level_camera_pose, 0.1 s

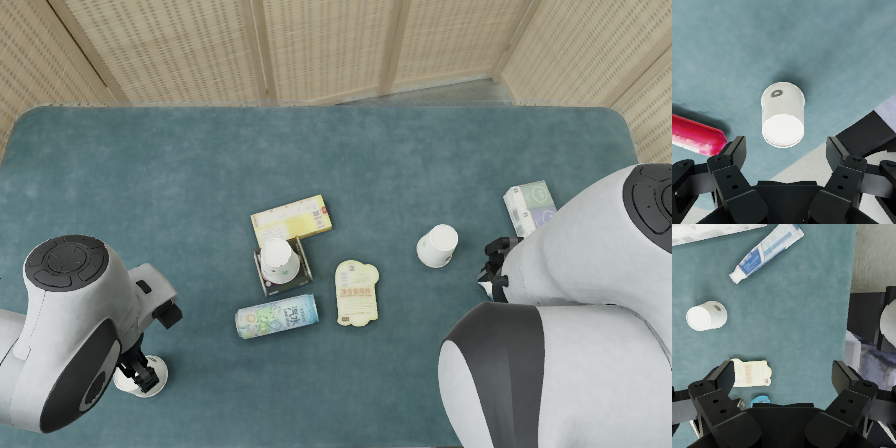R 204 556 93, 1 100 -1, 2 -1 -100, 85. L -306 728 48, -19 96 -21, 72 -1 -69, 72. Camera 870, 2 93 35, 100 -2 0
R551639273501600499502499400085 L424682262481596479572499431072

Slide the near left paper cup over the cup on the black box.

L421685260482596479575500434072
